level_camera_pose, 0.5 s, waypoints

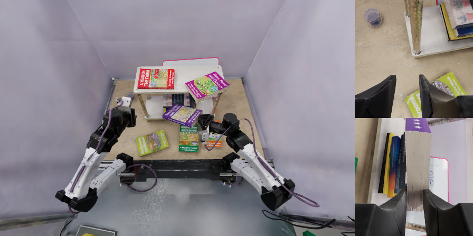R 108 700 393, -88 25 41, -8 -92 38, 20. L -253 678 399, 12 45 89, 99 4 -15, 34. Camera 952, -1 87 49, 100 1 0
R527675348412525541492408538020 L437669350512545589599504485034

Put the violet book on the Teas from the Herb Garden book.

R525675350408517535493404528000 L452673347524537590590458493050
